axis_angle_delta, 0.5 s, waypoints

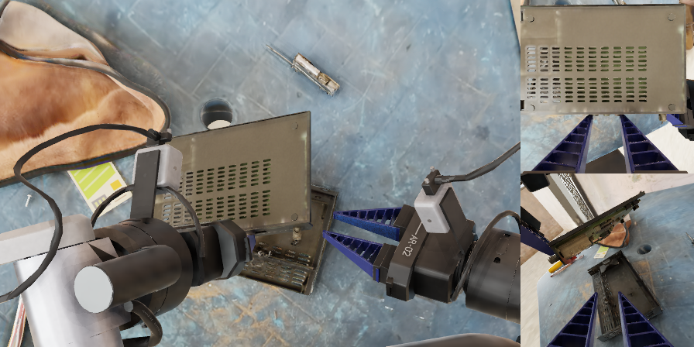R 272 -88 122, 49 82 -31, 69 -58 -44, 28. L 271 27 157, 22 -48 -85, -10 -88 47, 37. Camera 163 18 1051, 19 -3 -98, -17 -98 0

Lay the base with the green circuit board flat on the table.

right position: 3.4 3.6 4.8; rotation: 0.91 0.33 -0.24 31.6; gripper: 2.8
left position: 5.7 -1.0 5.0; rotation: -0.64 0.62 0.46 31.5; gripper: 0.0
